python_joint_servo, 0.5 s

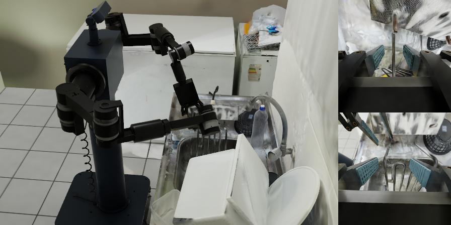R joints -2 48 -69 127 71 -70, 506 -137 105, 0 66 -75, 100 0 0, 68. L joints -12 106 -50 96 -86 12, 467 -37 88, 33 -2 -94, 92 21 32, 44. Camera 492 -1561 1166, -8 82 -56, 99 10 0
right.servo_j([-0.032, 0.835, -1.201, 2.225, 1.247, -1.229])
right.gripper.move(0.068)
left.servo_j([-0.214, 1.841, -0.876, 1.675, -1.504, 0.205])
left.gripper.move(0.044)

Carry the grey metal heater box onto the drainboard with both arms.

right.servo_j([-0.064, 0.835, -1.202, 2.217, 1.224, -1.249])
right.gripper.move(0.069)
left.servo_j([-0.159, 1.848, -0.858, 1.724, -1.480, 0.216])
left.gripper.move(0.046)
